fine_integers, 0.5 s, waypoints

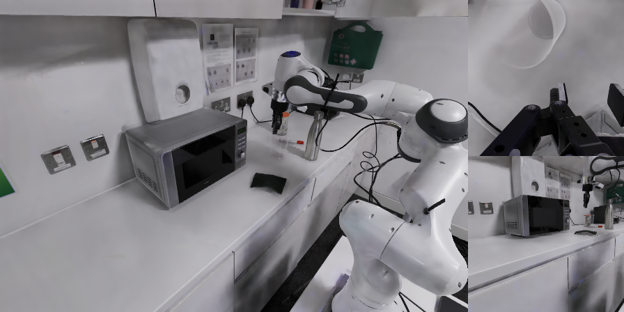R 561 -303 201, 22 -17 -96, -62 74 -27, 44. Camera 17 523 626, 60 -62 -51, -72 -70 0
56098,-30261,20150,-10288,27856,-3586,4396

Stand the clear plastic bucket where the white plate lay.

56243,-34991,19327,-9431,28979,-2857,4419
